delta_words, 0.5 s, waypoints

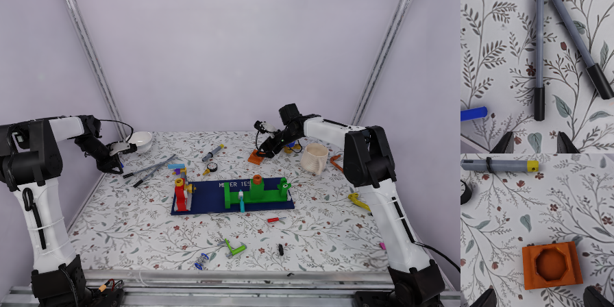R 129 581 719, -58 73 35, 56 4 83, 74. L -453 601 633, 23 95 21, 47 8 -88, 37. Camera 660, -1 64 77, 100 2 0

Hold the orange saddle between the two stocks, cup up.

R right 7 down 2 away 11 tipaway 3 ccw 5 open 1 L close 1
